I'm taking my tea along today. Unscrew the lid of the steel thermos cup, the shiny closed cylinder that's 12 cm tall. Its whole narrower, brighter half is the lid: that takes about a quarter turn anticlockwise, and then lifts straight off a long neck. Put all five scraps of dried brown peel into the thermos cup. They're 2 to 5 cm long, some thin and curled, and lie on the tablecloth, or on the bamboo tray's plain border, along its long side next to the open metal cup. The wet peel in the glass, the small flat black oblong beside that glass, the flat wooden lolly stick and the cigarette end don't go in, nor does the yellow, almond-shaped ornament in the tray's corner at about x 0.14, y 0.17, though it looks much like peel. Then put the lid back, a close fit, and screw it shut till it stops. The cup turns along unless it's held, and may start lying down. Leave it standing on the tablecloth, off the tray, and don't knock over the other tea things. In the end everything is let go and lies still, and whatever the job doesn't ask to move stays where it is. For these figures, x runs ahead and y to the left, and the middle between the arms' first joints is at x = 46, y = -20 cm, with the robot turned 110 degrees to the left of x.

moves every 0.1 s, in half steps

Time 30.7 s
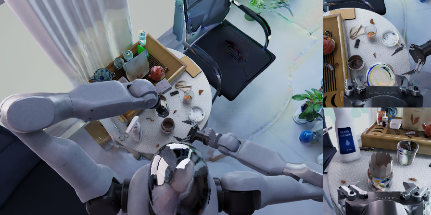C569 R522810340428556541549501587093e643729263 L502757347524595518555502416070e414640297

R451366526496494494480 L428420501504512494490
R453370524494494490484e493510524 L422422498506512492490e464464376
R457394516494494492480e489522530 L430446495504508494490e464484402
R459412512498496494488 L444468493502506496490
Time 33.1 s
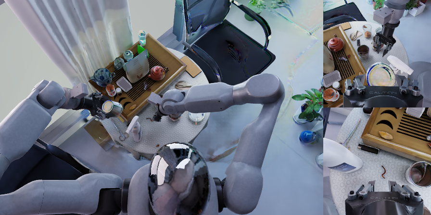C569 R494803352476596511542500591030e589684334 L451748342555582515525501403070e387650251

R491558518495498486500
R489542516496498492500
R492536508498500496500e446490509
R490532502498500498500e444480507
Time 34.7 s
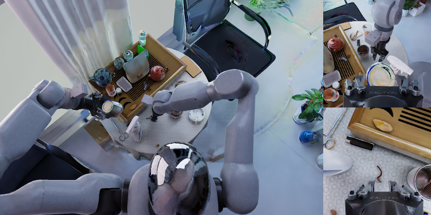C569 R491820356484598508541499591030e567683339 L451748342555582515525501403070e387650251

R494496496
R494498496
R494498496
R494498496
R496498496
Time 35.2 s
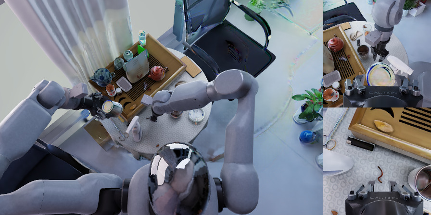C569 R491820356484598508541499591030e567682339 L451748342555582515525501403070e387650251

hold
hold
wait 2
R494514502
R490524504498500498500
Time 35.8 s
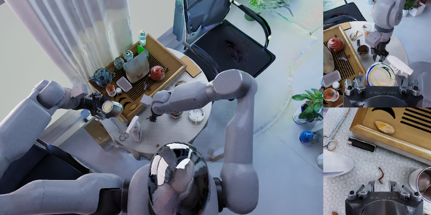C569 R490821355484598508541499591030e566683339 L451748342555582515525501403070e387650251

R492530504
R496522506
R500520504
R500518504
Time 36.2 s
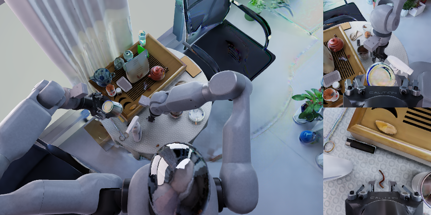C569 R488825356484598507541500591030e564686340 L451748342555582515525501403070e387650251

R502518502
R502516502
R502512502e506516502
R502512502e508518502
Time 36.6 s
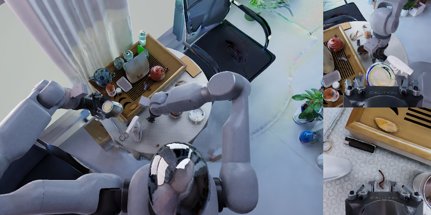C569 R488827356484599507541500591030e563689340 L451748342555582515525501403070e387650251

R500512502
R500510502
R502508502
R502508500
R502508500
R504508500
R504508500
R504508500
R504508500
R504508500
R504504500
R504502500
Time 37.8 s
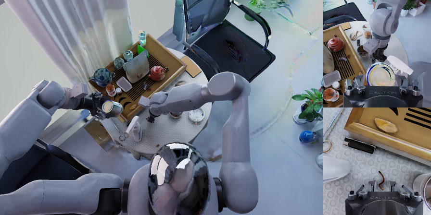C569 R488828356484598507541500591030e564690341 L451748342555582515525501403070e387650251

R504502500500500500470
R504504500500500500470
R502504498500500500480
R502504498500500500489
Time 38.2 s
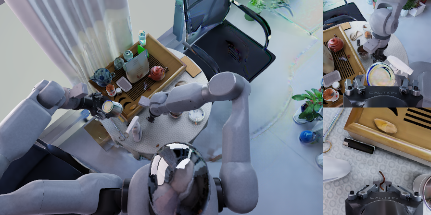C569 R488828357484598508541500591012e564690341 L451748342555582515525501403070e387650251

R504504498500500500489
R504502500500500500488
R504484500
R504466500
R512430511500494498490
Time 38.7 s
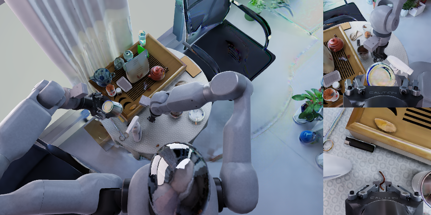C569 R489824356485599506540500592012e566686340 L451748342555582515525501403070e387650251

R521406521500488498490
R529390521502482498490
R536390510500476498490
R537400482500470496490
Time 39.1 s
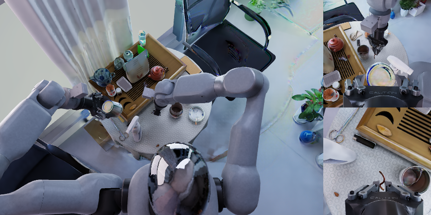C569 R495806358486599504529500596012e572672336 L451748342555582515525501403070e387650251

R540408468500468494490e508394452
R540440452498466494490e492408456
R542468464502472494490
R536486464500478494490
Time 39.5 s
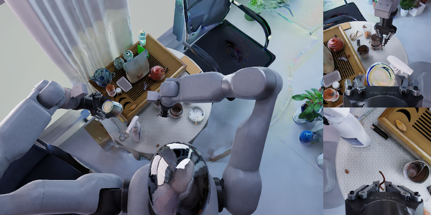C569 R504794350490599501505499600012e573656328 L451748342555582515525501403070e387650251

R517490477500488498490e483464479
R515498487500490498490e479470483
R524504491500488496490
R523506489500488498490
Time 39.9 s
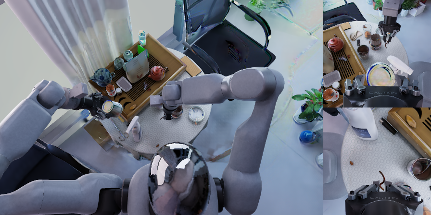C569 R507794347491600500497499600012e571651325 L451748342555582515525501403070e387650251

R516504491500492498490
R512502493500494498490
R510500494500494500490
R510500494500494500490
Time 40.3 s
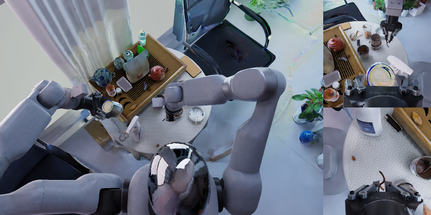C569 R510795345492600500492500600012e571651325 L451748342555582515525501403070e387650251

R510500494500494500490e494490494
R508502494500494498490e492492496
R508502496
R504500498
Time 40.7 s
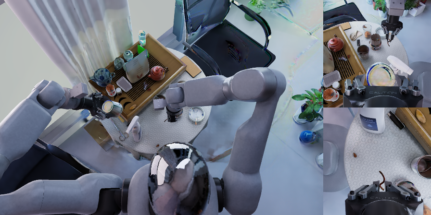C569 R512795345493600500489499599012e571650324 L451748342555582515525501403070e387650251

hold
hold
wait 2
R513496525
R528494551
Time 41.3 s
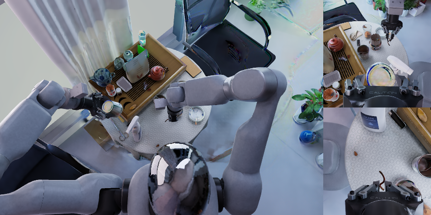C569 R514795346493600499488501599012e572650324 L451748342555582515525501403070e387650251

R535492572
R524494553e524512503
R518498545e522516507
R514502535
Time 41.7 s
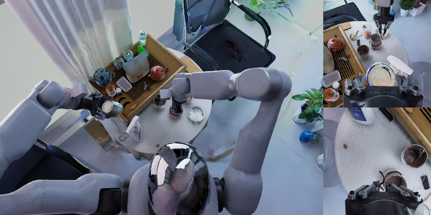C569 R518794355494600499488500599012e575652325 L451748342555582515525501403070e387650251

R514502537
R515504531
R511502525
R509502518
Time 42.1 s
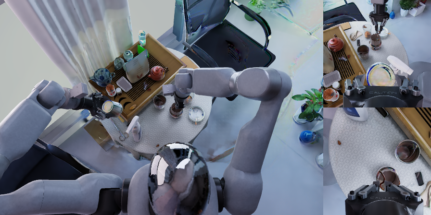C569 R521794361493600500489500599012e576653326 L451748342555582515525501403070e387650251

R507502516e514512505
R505502514e514514505
R501500512
R501500512
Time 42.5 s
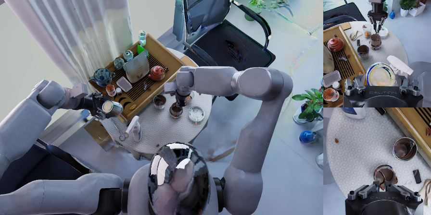C569 R523795363493600500489500599012e578654326 L451748342555582515525501403070e387650251

R503500512
R504502510
R502502506
hold
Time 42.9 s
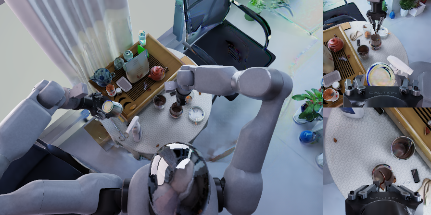C569 R523795365493600500489500599012e578656327 L451748342555582515525501403070e387650251

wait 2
R502530504
R504560506
R504560502
R502558500e509552524
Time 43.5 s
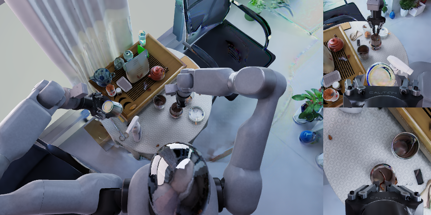C569 R524804366493600500489500599012e577662330 L451748342555582515525501403070e387650251

R500564502e511560527
R496562496
R496530500498500502514
R496506502500498502507
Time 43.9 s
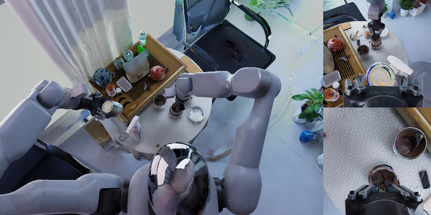C569 R524813366493600499488500599016e578670334 L451748342555582515525501403070e387650251

R500500504500500500505
R500500500
hold
hold
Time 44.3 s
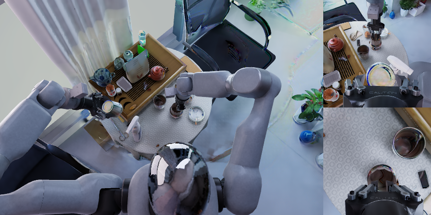C569 R524813366493600499488500599019e578669333 L451748342555582515525501403070e387650251

R498466500
R500434500
R498414506
R498414502e523450469
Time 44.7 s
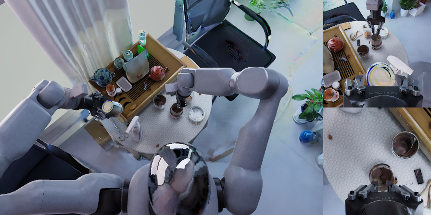C569 R524801366493600498489501599019e580662330 L451748342555582515525501403070e387650251

R490424506e515460475
R483434513
R467450528502496504507
R452458544502496506507
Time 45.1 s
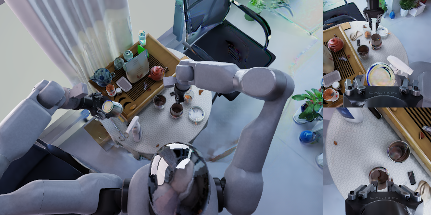C569 R520790369492600498487501599022e580657327 L451748342555582515525501403070e387650251

R446464550502496504505
R444478551502498504508
R440490551500498506507
R442496551500498506505e475540527
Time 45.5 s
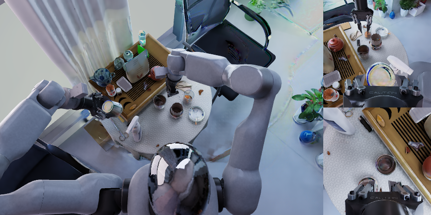C569 R510786376489599498485501599030e573658329 L451748342555582515525501403070e387650251

R441504553502498506500e477552529
R442516549500498506500
R442522545500496506500
R446530548500498506500
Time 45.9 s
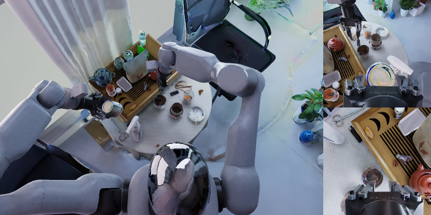C569 R497789387485599497482501598031e565669335 L451748342555582515525501403070e387650251

R454534544500498504500e475572525
R460536538e483572523
R465526526500500506500
R475524517
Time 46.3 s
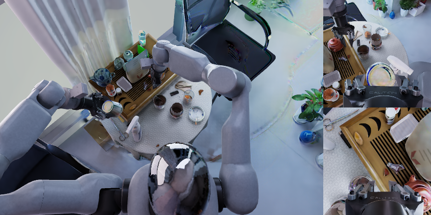C569 R491795392484599496481500598031e561680339 L451748342555582515525501403070e387650251

R487524511
R488526505
R492522506e506536506
R496516506e512536507
